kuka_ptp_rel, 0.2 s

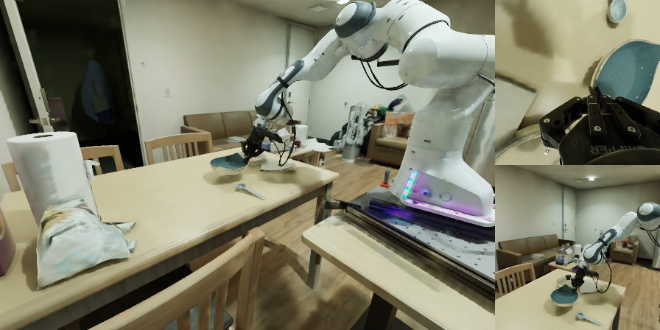R joints -29 56 33 -101 -2 155 5, 671 92 76, 12 43 -90, 18 88 44, 5. Camera -137 706 406, 75 -58 -33, -61 -79 0

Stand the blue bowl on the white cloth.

PTP_REL {A1 -2.08, A2 0.00, A3 0.07, A4 0.19, A5 -0.01, A6 -1.36, A7 -1.58}
GRIP(0.0)
